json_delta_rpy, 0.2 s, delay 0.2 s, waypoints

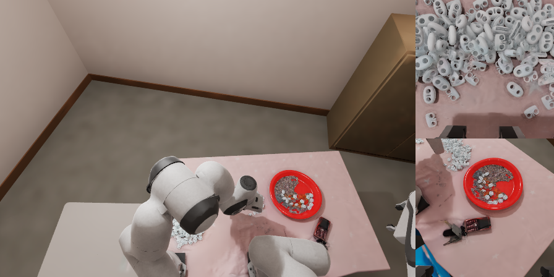R 113 -625 370, 21 24 -95, 74 -67 0, 78. L 256 -124 64, -2 2 -100, -28 -96 -1, 25. Camera -107 20 1199, 57 1 -82, -1 -100 -2

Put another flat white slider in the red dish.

{"right": {"position": {"x": -0.1, "y": 0.0, "z": 1.0}, "rotation": {"roll": 0.0, "pitch": 0.0, "yaw": -0.6}}, "left": {"position": {"x": -5.7, "y": 67.4, "z": -17.4}, "rotation": {"roll": -1.1, "pitch": -0.8, "yaw": 14.6}, "grip": 0.33}}
